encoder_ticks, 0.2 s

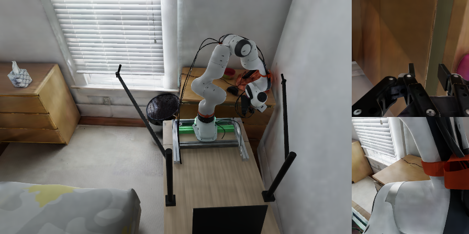R joints -45 24 -25 -144 98 138 -67, 211 -400 -5, 59 -6 -81, 81 -3 59, 39. Camera -1206 252 1310, 71 -2 -71, -3 -100 0
1535,2320,1762,410,3158,3622,1289,39

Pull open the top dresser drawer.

1521,2340,1763,422,3176,3600,1294,39
